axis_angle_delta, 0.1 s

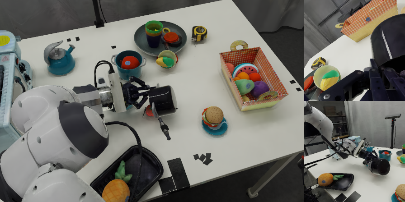R 644 -191 92, 8 -98 -17, -82 3 -57, 6. Camera 38 -3 926, 55 -16 -82, -28 -96 0

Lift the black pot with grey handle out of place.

position: -0.2 -0.2 0.1; rotation: 0.89 -0.04 -0.45 0.8; gripper: 0.0
